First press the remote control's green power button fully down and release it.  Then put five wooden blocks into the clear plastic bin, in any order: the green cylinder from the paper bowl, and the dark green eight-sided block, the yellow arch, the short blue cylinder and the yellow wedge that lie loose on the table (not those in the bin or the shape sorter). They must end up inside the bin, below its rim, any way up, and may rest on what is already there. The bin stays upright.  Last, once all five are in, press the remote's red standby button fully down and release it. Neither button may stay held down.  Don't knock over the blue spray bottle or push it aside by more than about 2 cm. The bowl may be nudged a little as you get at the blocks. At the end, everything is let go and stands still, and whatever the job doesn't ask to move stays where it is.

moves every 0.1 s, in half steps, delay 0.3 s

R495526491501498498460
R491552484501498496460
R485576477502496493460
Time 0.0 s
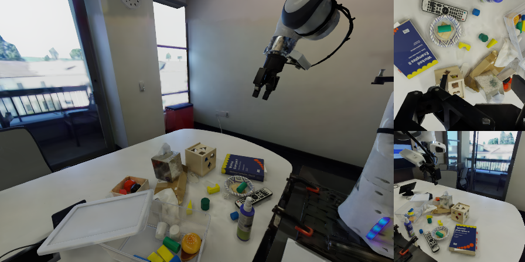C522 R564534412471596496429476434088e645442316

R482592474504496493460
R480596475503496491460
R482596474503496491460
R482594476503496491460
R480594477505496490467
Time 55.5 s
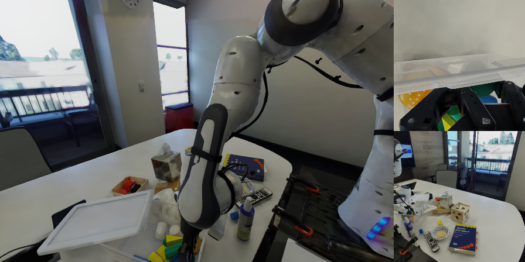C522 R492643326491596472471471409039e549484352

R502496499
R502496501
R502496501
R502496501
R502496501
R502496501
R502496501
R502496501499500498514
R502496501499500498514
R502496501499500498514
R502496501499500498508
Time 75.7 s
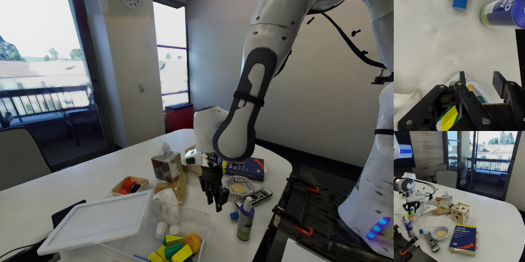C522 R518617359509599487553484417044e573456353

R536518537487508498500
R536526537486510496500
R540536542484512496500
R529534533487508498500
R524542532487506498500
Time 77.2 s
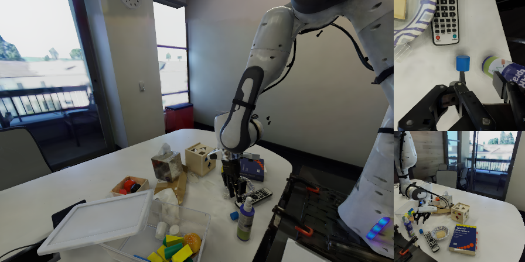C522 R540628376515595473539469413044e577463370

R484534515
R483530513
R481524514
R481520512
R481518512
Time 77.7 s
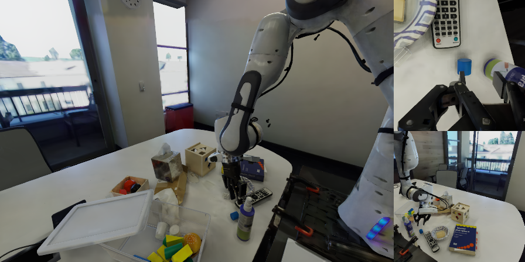C522 R541631376515595472539469413044e576465372

R483518512
R484516509
R489514505
R494508502
hold
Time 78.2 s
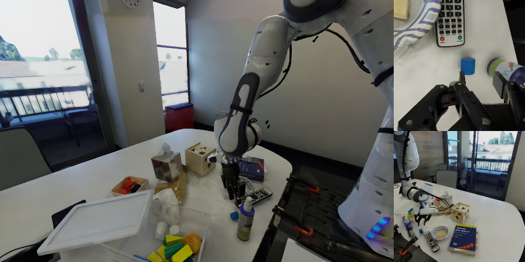C522 R539632378514595473540469414044e575466373

hold
R500496500
R500494500
R502496499
R502496499
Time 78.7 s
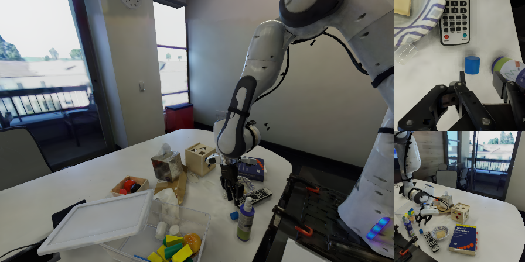C522 R538634378513595472540469414044e574469374

R502496499
R502496499
R502496499
R502496499
R502514493
R502532487
R504548480
R506560477
R504560478
R502556480
R498548486
R495542491
R494536494
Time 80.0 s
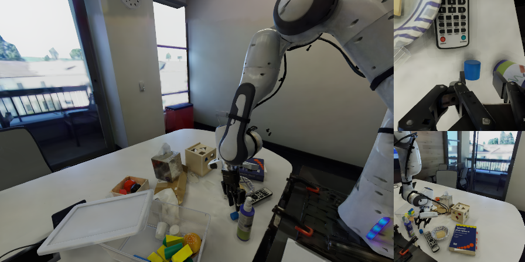C522 R540640376513595472540469414044e572472376

R495530497
R497528497
R497530497
R498532494
R498528494
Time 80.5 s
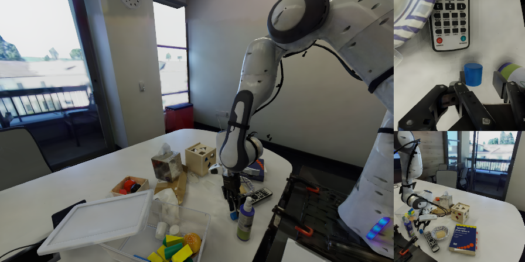C522 R540644374513595472540469414044e570476377

R497524497
R496520499
R496516501
R496516501
R498514501
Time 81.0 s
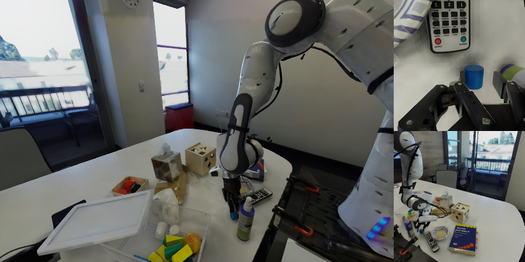C522 R540647373512595471540469414044e568479378

R498514499
R498510499
R500506500
hold
hold
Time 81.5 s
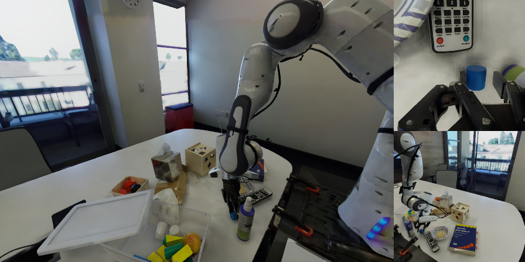C522 R540648373513595472540469414044e568480378

hold
hold
hold
hold
hold
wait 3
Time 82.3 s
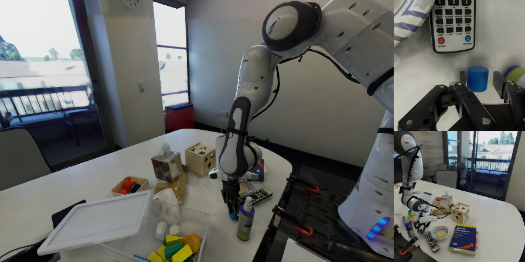C522 R540649373513595472540469414044e567481378

R500496500498500501460
R500496500498500501460
R500496500498500501460
R499496498498500501470
R499496496498500501473
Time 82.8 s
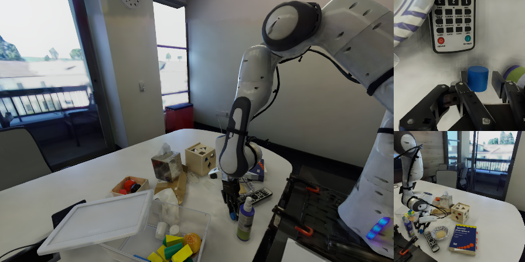C522 R540649373513595472540469414036e567481378

R499496496498500501473
R498496494498500501473
R499496496
R499496496
R501498498
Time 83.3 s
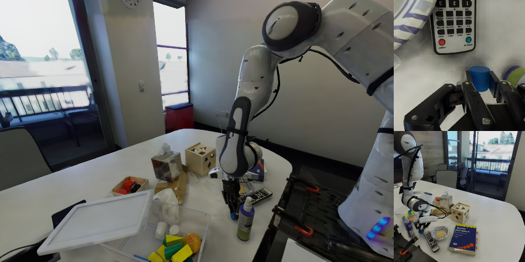C522 R540649374513595472540469413028e567481378

hold
hold
hold
hold
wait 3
R495474506502494501490
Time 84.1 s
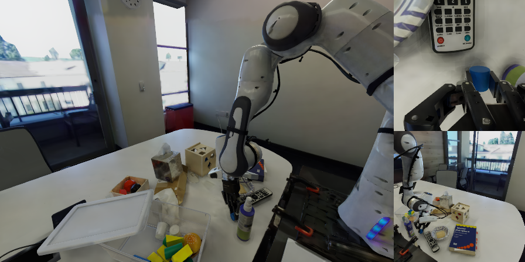C522 R540649373513595471539469414028e568479378

R488450510503490503490
R465418500506478506490
R446394487509470508490
R428382470511462509490
R418380458514458510490
R413384449514458510490
R411392448514458510490
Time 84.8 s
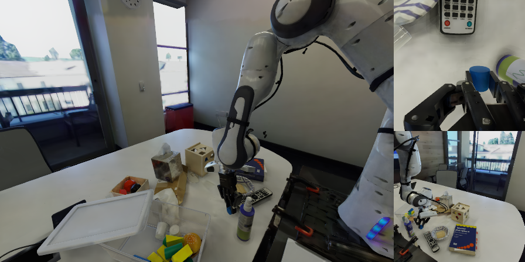C522 R533636373512596475551473419028e570471372

R408400446514460510490
R405408448514460512490
R408426451512464511490
R409442457511468509490
R411456460509472508490
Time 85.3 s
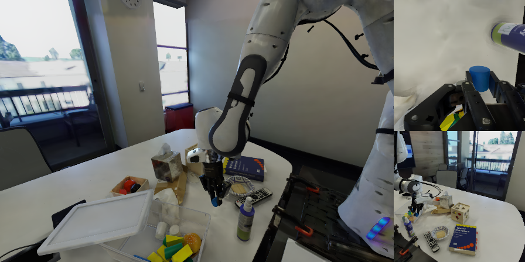C522 R517618364510598485572482433028e573459359

R409488461509472508490
R408514459509472508490
R412532460509474508490
R431568471507476508490
R447596485507478508490
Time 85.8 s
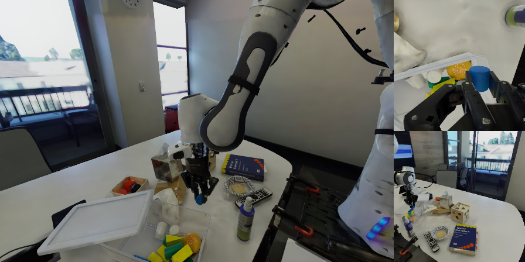C522 R501606355506600494587492451028e573456350

R459610496507480508490
R467618502507482508490
R467614502505486509490
R469600501505488509490
R468586499504494507490
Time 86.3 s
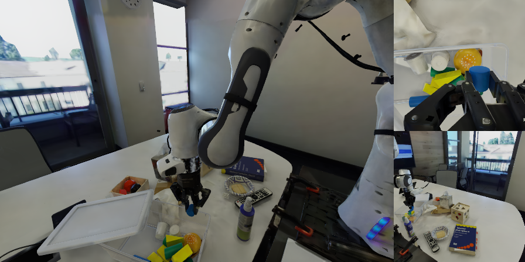C522 R496615351504600498593496464028e566461350

R471572501504496505490
R471562501
R471554501
R473546500502500506490
R475544499502502506490
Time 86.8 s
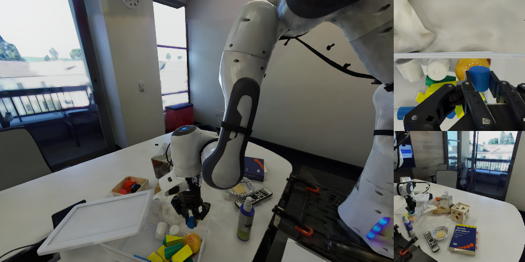C522 R495630351502600499595497470028e558471351

R477542501502502506490
R479542500
R479544500
R479540500
R479536500
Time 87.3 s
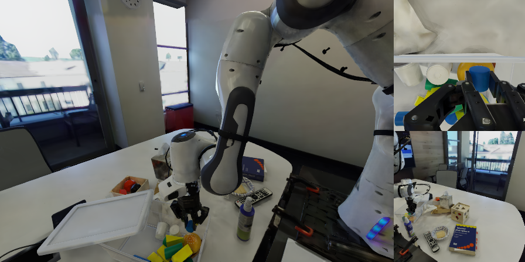C522 R494633351502600499595498470028e555474351

R479530498504500505490
R480526498504500505490
R481524500504500505490
R481522500
R485520498
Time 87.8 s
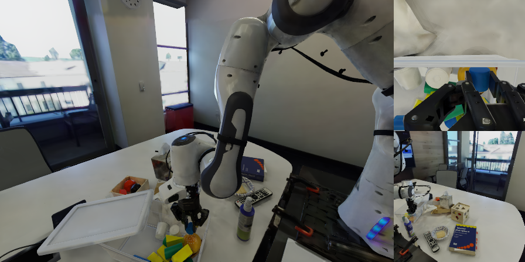C522 R494636351502600498595498470028e554476351

R489516499
R494510500
R496502501
hold
R501494502
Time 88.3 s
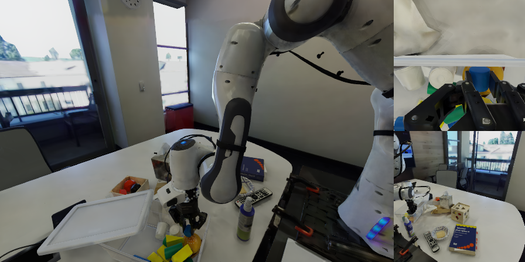C522 R492639350500600500595500470028e552479350

R502496501
R504496499
R504496499
R504496499
R504496499
R504496499
R504496499
R504496499500500500515
R504496499499500498515
R504494499499500498515
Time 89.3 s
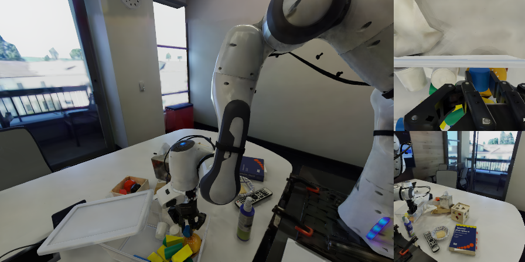C522 R491639351500600500595500470028e551479350

R504494499499500498508
R504470499
R506446498
R506406500
R508376500
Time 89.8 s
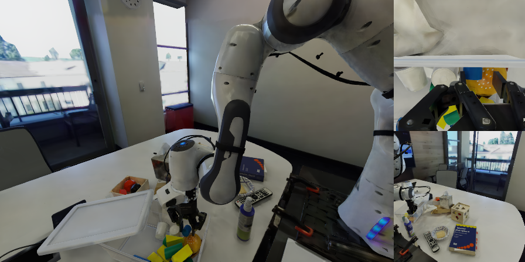C522 R491639351499600500595501470043e553477350

R529360512
R549358525499498498500
R572392537
R587426545
R591454545496496499500
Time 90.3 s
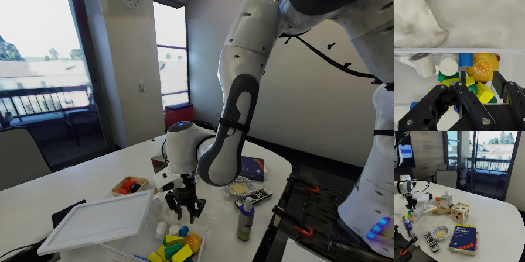C522 R491622352499600501595501469043e560468350

R589478544496496499500
R582492544494496502500
R574500544494496502500
R570508545495496504500
R567514549497494505500
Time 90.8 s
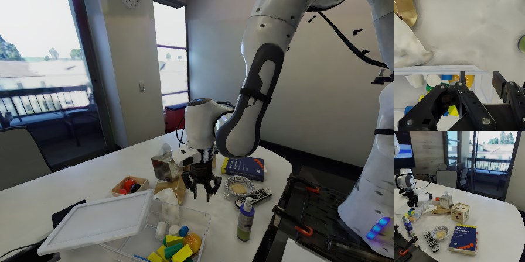C522 R508610363501600502595499470043e575455352

R565516549497494505500
R566522553499494504500
R566526557499494504500
R564528558501494504500
R562536559499494504500
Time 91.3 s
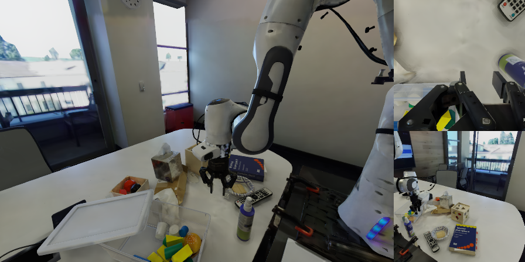C522 R523614372502600500595498470043e580453357

R561542557499494504500
R556548554499494504500
R535540539499494504500
R528542536499494504500
R522540531499494504500
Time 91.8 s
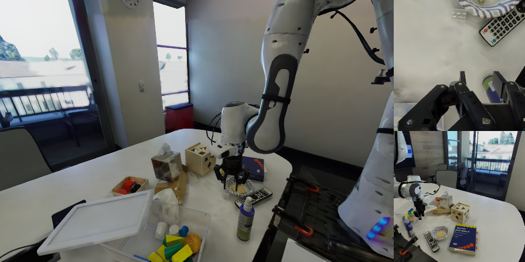C522 R536618381502600500596498471043e582454361

R523540533499494504500
R520538532501494502500
R515532529501494502500
R508530525501494504500
R503528522501494504500
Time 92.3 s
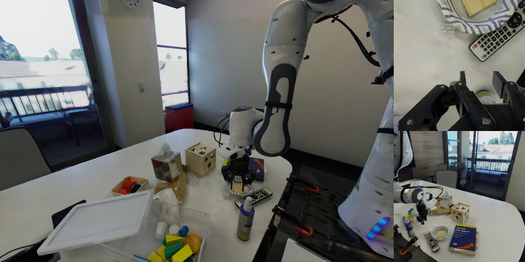C522 R544623386501600500596499471043e581458366

R501530523501494504500
R501530523501494502500
R501530523
R499532525501494504500
R495528525501494504500
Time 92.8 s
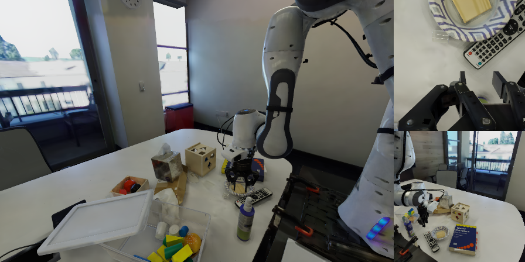C522 R547626388501600500596499471043e580460369

R492524523
R489520520
R489516520
R489514520
R491514519
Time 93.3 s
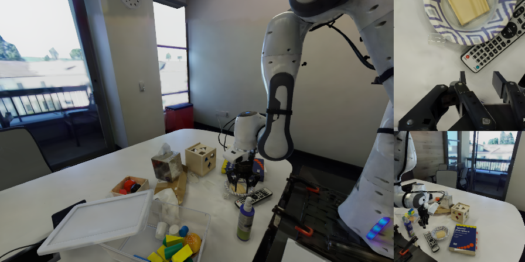C522 R548628389501600499596499472043e579461370

R493514517
R495512510
R497508505
hold
hold
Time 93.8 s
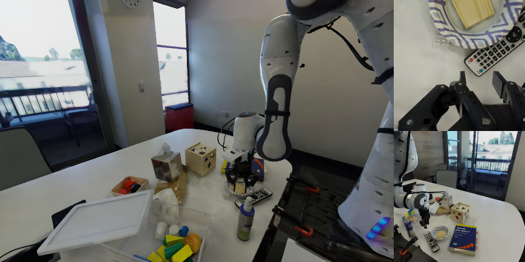C522 R547629391500600500596500474043e578463371

hold
R499496498
R501496498
R501496498
R501496498
R501496498
R501496498
R501496498
R502508499500502500460
R502518499500502500460
R502538501500502500461
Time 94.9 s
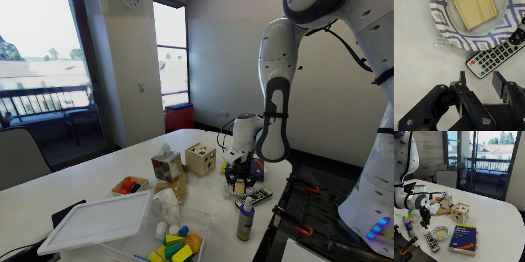C522 R547631391500600500597500474043e577464372

R504556499500500500471
R502566499499500498481
R496570501499500498492
R493558504
R491550505
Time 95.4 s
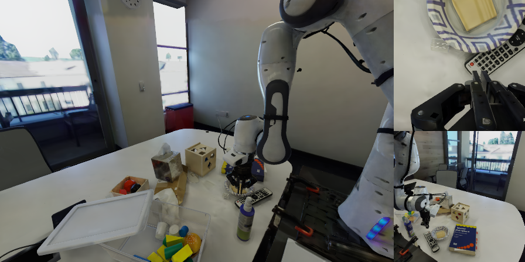C522 R548634391499600500597501474000e575467373

R494544506
R493536504
R495530504
R495528504
R495526504
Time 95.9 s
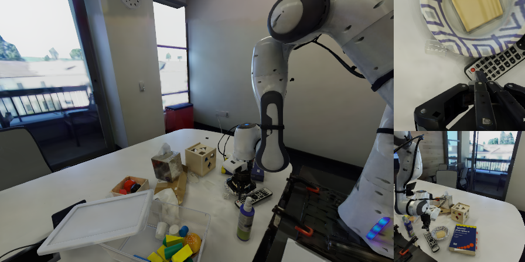C522 R548641391500600499597500475000e571473376

R494524502
R494524502
R494524502
R496526501
R496528501
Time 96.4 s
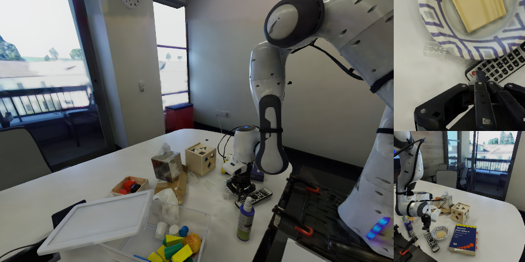C522 R548643391499600499597500475000e569476377

R496526501
R496522501
R494518502
R494514502
R494514502
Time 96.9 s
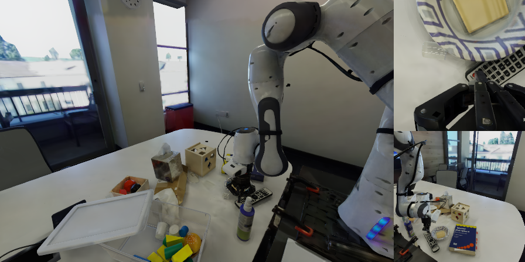C522 R548645391499600499597500476000e568477377

R496512501
R498510499
R499510498
R499510498
R499510498
